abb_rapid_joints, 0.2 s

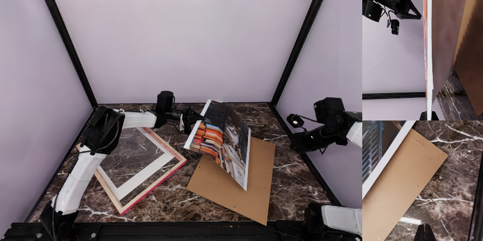R joints -4 63 52 -55 -8 -16, 253 -408 150, 43 9 -90, 18 -98 -1, 0. L joints -35 142 107 23 63 97, 417 -76 154, -14 -99 -10, -7 11 -99, 2. Camera -177 16 671, 75 1 -66, 0 -100 -1
T_ROB_R: MoveAbsJ [-3.6,62.6,52.4,-55.1,-8.1,-16.3], vmax, fine, tool0;
T_ROB_R: g_MoveTo 0.0;
T_ROB_L: MoveAbsJ [-35.0,142.5,107.4,22.8,62.8,96.5], vmax, fine, tool0;
T_ROB_L: g_MoveTo 1.5;

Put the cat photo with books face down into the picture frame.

T_ROB_L: MoveAbsJ [-34.9,141.0,108.2,26.1,63.4,96.9], vmax, fine, tool0;
T_ROB_L: g_MoveTo 0.0;
